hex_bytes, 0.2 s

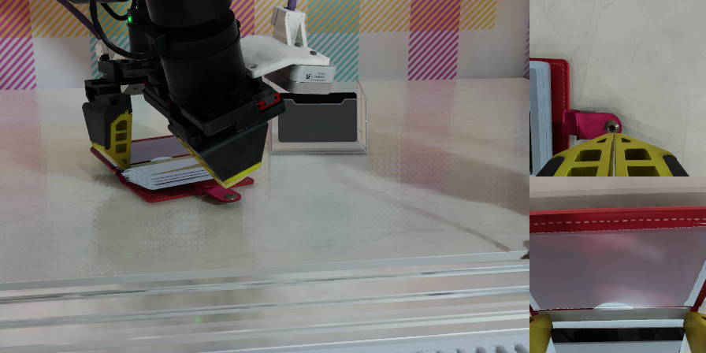R -91 177 650, 4 100 -6, 84 0 54, 84. L -29 166 542, 15 92 35, 56 21 -80, 0. Camera 197, 0 30 95, 100 0 0

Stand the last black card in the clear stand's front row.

80080080080080080024F8007F38028138027F3FFF
